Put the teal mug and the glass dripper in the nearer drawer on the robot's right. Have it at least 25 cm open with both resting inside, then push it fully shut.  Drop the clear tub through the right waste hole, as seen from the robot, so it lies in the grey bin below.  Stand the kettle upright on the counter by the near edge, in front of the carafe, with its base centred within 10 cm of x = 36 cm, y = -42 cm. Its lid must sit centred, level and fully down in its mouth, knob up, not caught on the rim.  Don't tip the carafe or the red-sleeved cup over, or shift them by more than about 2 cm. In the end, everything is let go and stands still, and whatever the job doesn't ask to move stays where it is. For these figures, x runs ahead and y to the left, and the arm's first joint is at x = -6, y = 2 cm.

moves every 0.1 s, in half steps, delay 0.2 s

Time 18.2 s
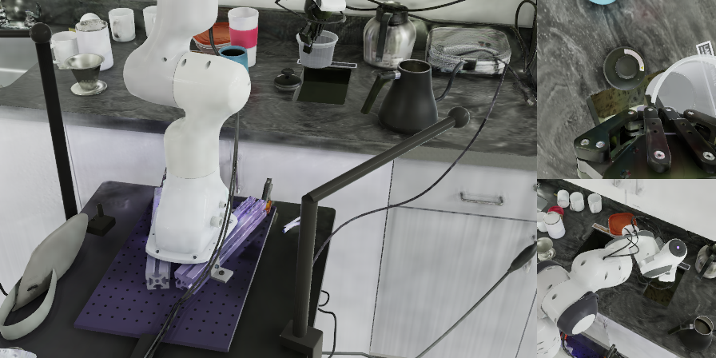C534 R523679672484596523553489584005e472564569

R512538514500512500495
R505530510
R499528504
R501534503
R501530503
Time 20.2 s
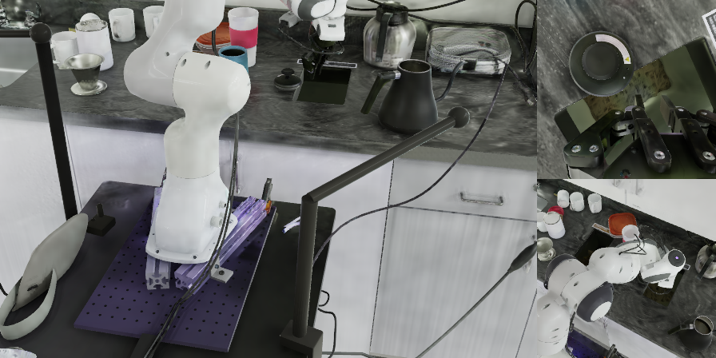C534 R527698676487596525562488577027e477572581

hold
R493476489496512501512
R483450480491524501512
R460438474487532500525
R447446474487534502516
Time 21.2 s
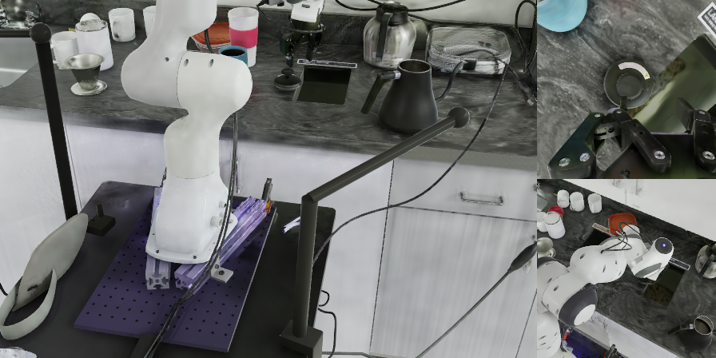C534 R516688672491598518584497555061e469565572

R490500497498506499500
R490502497497506501500
R484504499497506501500
R485504499497506501500
R486504498498506499500
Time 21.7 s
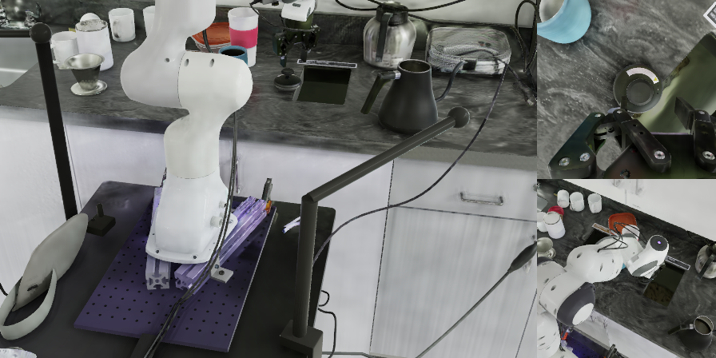C534 R512688672492598517587499549061e467564571

R488502498498506499500
R492500498
hold
hold
hold
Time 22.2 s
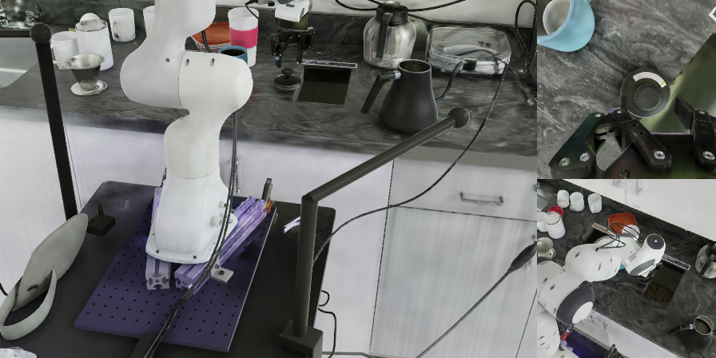C534 R509689672492598516589500545061e467564571

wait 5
R499514502
R499524504
R500530506
R500524506
R501510504
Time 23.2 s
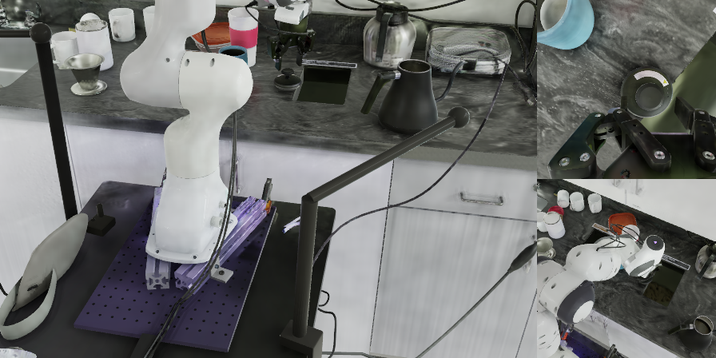C534 R509691671493599515589500545061e467564572

R499510504500500500493
R498514506500500500493
R500518506500500500495
R499516508
R500510506
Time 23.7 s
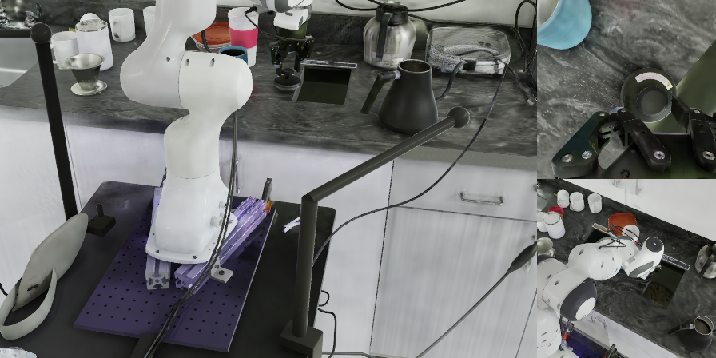C534 R509695671493599515589500545054e467566575

R501506504502498501460
R501504503502500501460
R501502503502500501460
R499502504502500501460
R499502502500500500462
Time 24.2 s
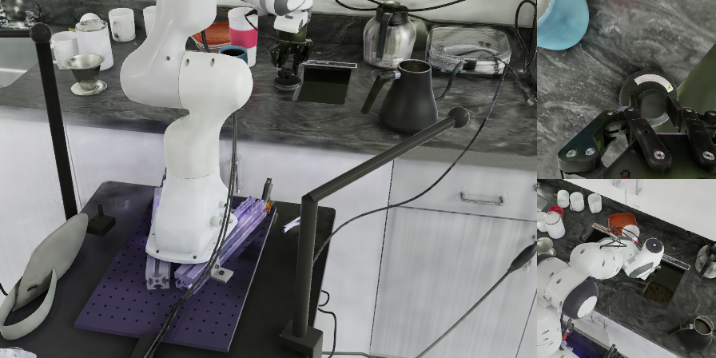C534 R509697672493599515589500545040e467567576

R499502502500500500462
R501502503500500500462
R501502503
hold
hold
hold
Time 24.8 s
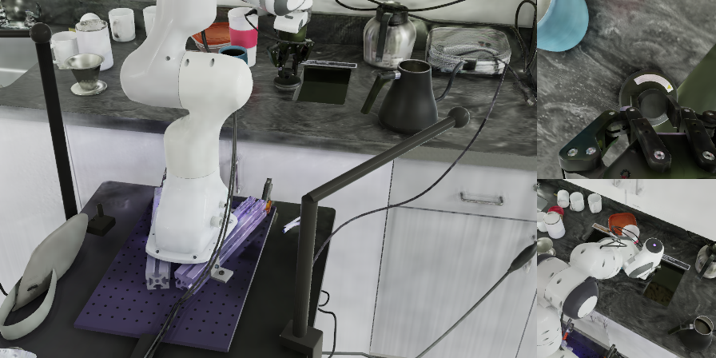C534 R509697672493599515589500545038e467566576

R500488500
R500474500
R506446496
R514428490499498502490
R533432477
R549446472500496500490
R557460468500494500490
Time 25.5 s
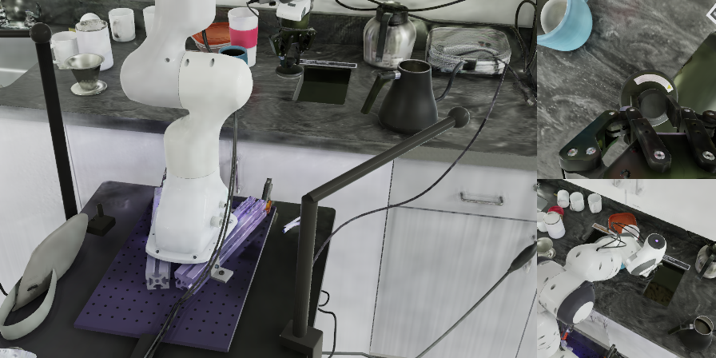C534 R511687672492598516589500546038e467564571

R552458469
R550458470500496500490
R552460469500494500490
R552462469
R554462469500496500490
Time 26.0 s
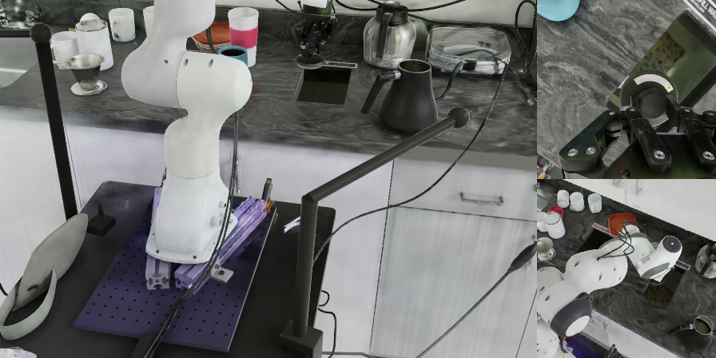C534 R525677664492598516587500549038e469562565

R554460469500496500490
R551462466500496500490
R555464467500496500490
R555464467500496500490
R555464467497496501490
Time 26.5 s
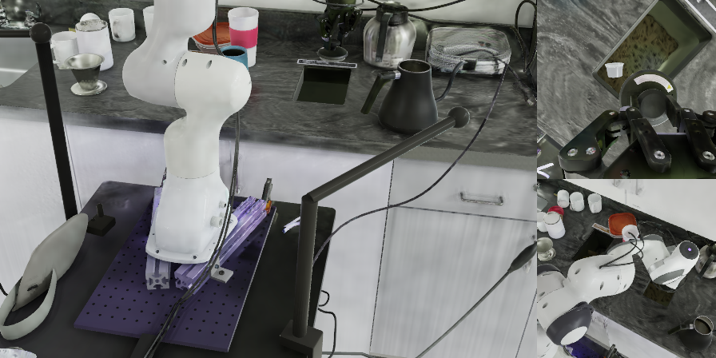C534 R540668656491598515585499552038e472561561

R555466467
R556468470500496500490
R556470470
R555468467499496502490
R557470468
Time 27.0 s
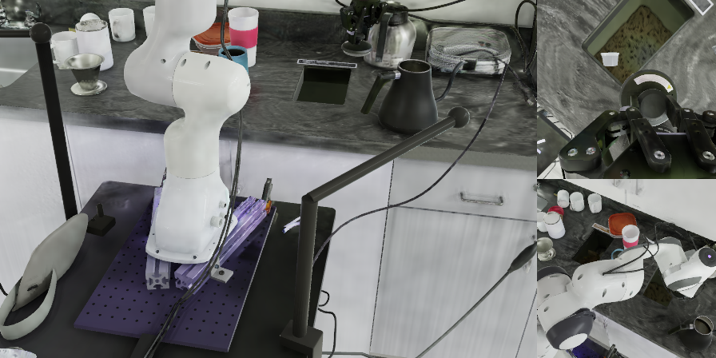C534 R554661648491599515584499555038e475561561

R556472470499496502490
R557474468
R557476466502496501490
R559478467502494501490
R557482466
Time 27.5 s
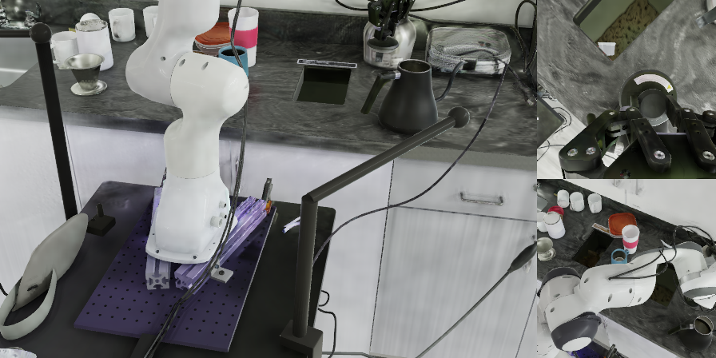C534 R570655639490599514582500557038e480563562

R552484469500496500490
R534488480
R526492485499496502490
R526492485
R529492482
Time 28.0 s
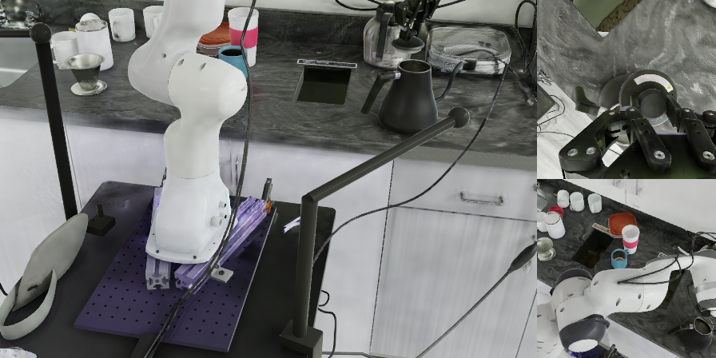C534 R582652632490599514580500560038e485566564

R521492486502498501490
R508492494
R508494494
R509494492
R511494491500498500490
